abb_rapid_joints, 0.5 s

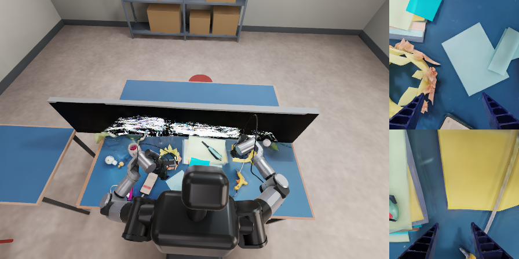R joints -49 -51 37 -82 -57 79 -53, 464 -296 78, 25 0 -97, -11 -99 -2, 43. L joints -15 47 -5 -128 62 95 128, 314 189 144, 18 -38 -91, -97 -20 -11, 74. Camera -95 9 1275, 55 1 -83, 4 -100 1
T_ROB_R: MoveAbsJ [-48.6,-51.5,36.9,-81.6,-56.9,79.2,-53.4], vmax, fine, tool0;
T_ROB_R: g_MoveTo 43.1;
T_ROB_L: MoveAbsJ [-15.1,46.6,-5.2,-128.4,62.3,94.5,127.8], vmax, fine, tool0;
T_ROB_L: g_MoveTo 74.3;

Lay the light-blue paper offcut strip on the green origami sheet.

T_ROB_R: MoveAbsJ [-42.5,-52.3,31.3,-77.2,-54.3,79.9,-45.6], vmax, fine, tool0;
T_ROB_R: g_MoveTo 35.4;
T_ROB_L: MoveAbsJ [-24.0,47.9,-34.7,-130.0,55.1,94.2,129.8], vmax, fine, tool0;
T_ROB_L: g_MoveTo 63.3;
